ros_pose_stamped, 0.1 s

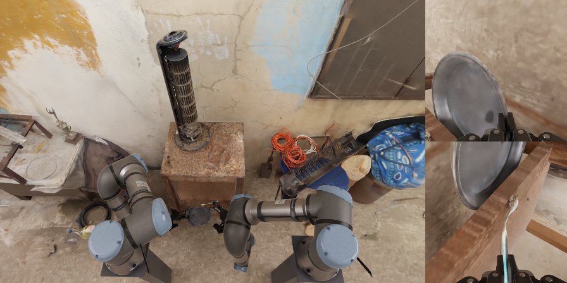R 402 40 -421, 74 54 -40, 3 57 82, 9. L 335 221 -495, 14 -62 -77, -15 75 -64, 6. Camera -184 -5 1149, 56 4 -83, 3 -100 -3
right_pose: {position: {x: 0.4025, y: 0.0396, z: -0.4209}, orientation: {x: 0.200, y: 0.813, z: 0.416, w: 0.355}}
right_gripper: {position: 0.0085}
left_pose: {position: {x: 0.3351, y: 0.2206, z: -0.4948}, orientation: {x: -0.097, y: 0.935, z: -0.338, w: 0.042}}
left_gripper: {position: 0.0065}

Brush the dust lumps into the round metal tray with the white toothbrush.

right_pose: {position: {x: 0.3922, y: 0.0392, z: -0.4153}, orientation: {x: 0.192, y: 0.816, z: 0.417, w: 0.352}}
right_gripper: {position: 0.0000}
left_pose: {position: {x: 0.3351, y: 0.2207, z: -0.4948}, orientation: {x: -0.097, y: 0.935, z: -0.338, w: 0.042}}
left_gripper: {position: 0.0000}
